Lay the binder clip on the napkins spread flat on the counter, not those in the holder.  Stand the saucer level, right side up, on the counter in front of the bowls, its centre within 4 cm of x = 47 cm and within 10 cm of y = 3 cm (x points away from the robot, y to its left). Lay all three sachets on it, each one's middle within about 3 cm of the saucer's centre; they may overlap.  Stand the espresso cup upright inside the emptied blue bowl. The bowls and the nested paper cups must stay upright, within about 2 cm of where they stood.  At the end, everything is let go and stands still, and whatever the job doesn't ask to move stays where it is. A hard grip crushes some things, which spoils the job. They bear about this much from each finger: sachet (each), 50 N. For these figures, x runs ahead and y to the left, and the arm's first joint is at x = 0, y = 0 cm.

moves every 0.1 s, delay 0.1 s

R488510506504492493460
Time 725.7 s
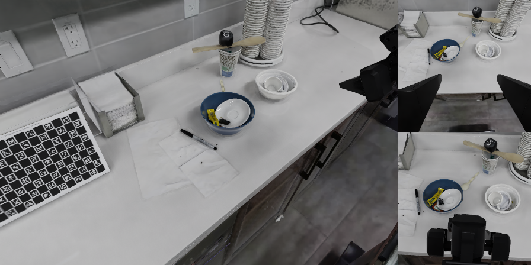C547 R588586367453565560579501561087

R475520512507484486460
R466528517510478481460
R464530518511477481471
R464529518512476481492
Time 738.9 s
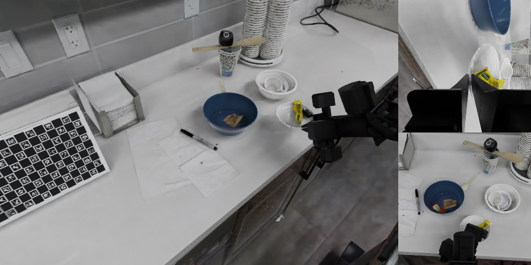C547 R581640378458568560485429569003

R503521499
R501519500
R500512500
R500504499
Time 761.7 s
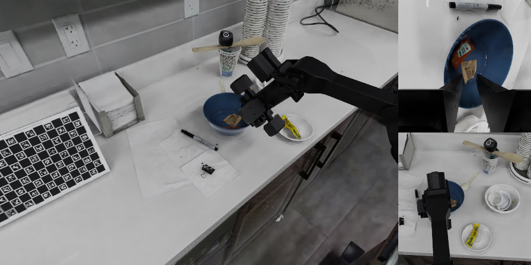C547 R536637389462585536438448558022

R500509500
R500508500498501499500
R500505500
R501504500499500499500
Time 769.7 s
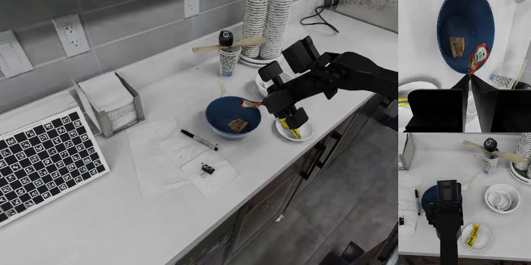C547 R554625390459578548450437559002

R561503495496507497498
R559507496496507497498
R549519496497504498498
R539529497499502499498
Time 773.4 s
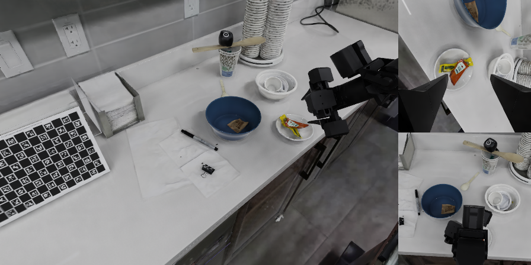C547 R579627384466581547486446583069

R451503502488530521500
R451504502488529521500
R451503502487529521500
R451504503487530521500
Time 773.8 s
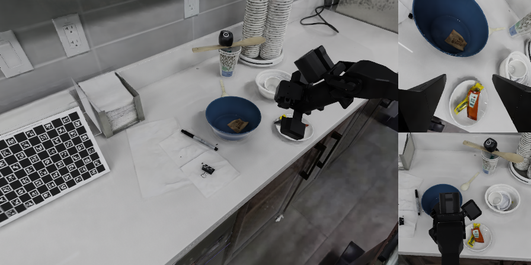C547 R558629384464580549535463586072

R451502502487529521500
R454502501488527520500
R458504501488525518500
R477502502493514510500
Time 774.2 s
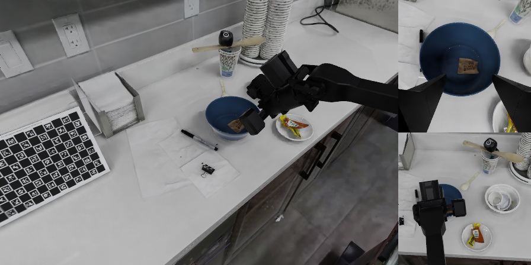C547 R538631384463578550573492568072

R493500500498504504500
hold
hold
hold
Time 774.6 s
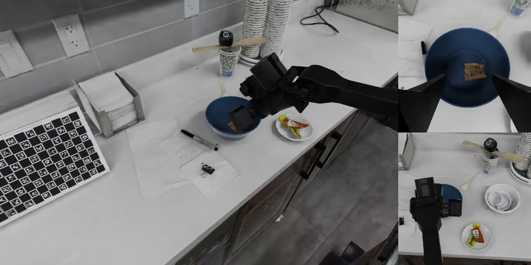C547 R535631385462578550579498562072

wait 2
R497505503498500499500
R495510506498499498500
R494512507497498498500
R494513507497497498500
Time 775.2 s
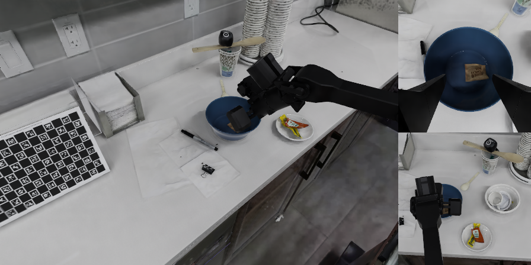C547 R534634386463579548578499562072

R496508505498498499500
R496509505499498499500
R495511506498498498500
R494512506498498498500
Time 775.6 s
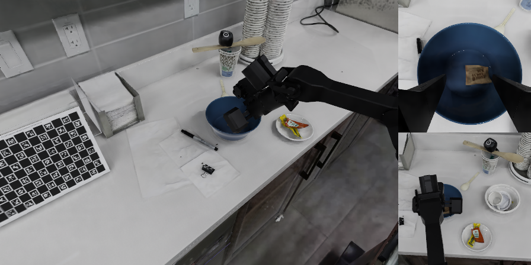C547 R532638388463582545577499564072

R495511506498498498500
R495510505
R497507503
R498507502499499499500
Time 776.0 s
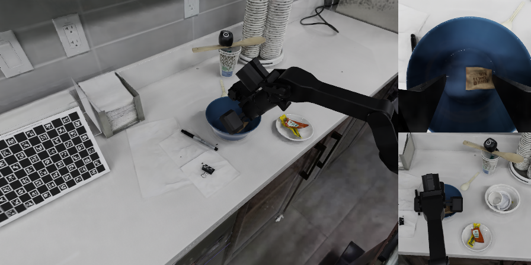C547 R530642390465584542575499566072

R498508501
R499509502
R499508501499500499500
R500508501
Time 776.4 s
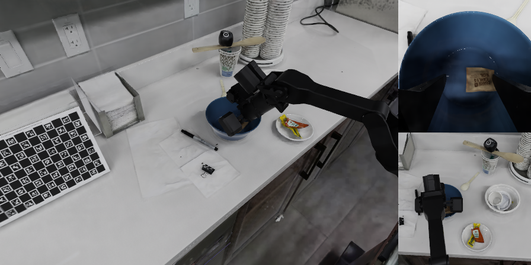C547 R530645391465584541575499567072

R499507501
R499506501499499499500
R500505500
R500505499
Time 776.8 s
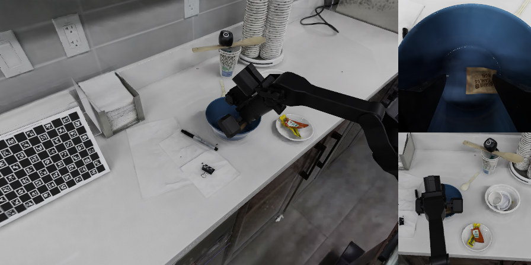C547 R529648391465585540574499567072

R500505500499500499500
R500504500
R500504500
R501504500
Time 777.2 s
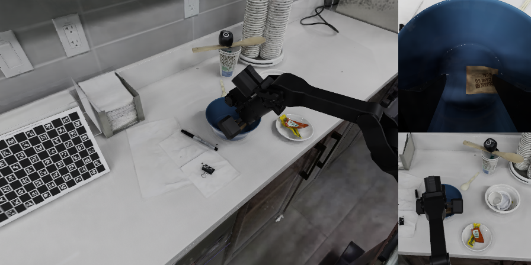C547 R529649391466586539574499567072

R502502499499500499500
R502503497498500499500
R503502497498500499500
R502503497
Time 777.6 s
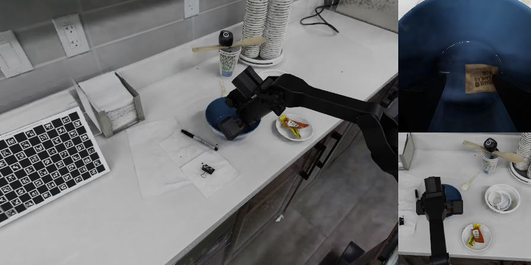C547 R530650390467586538574499567072

R502503498499500498500
R502504497498500498500
R502503498
R501503499
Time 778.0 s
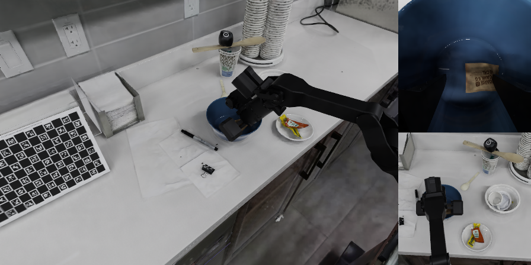C547 R531650389468587537574499567072

R501502499
R500502499
R501502500
hold
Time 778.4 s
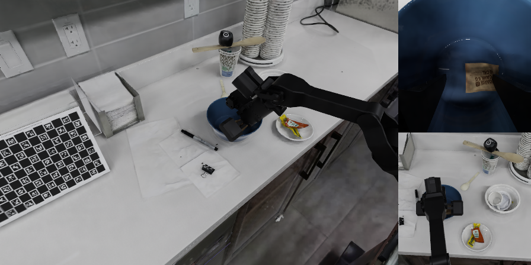C547 R531650389468587536574499567072

R500503499
R500504499
R500503500
R501502500
hold
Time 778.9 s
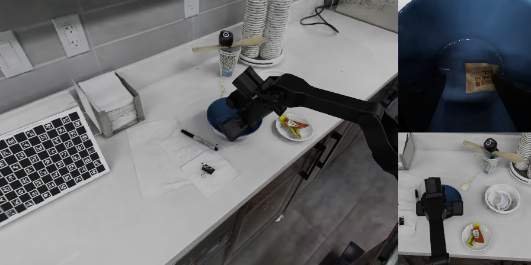C547 R531650389468587537574499567072

R500502500
hold
hold
R501502500
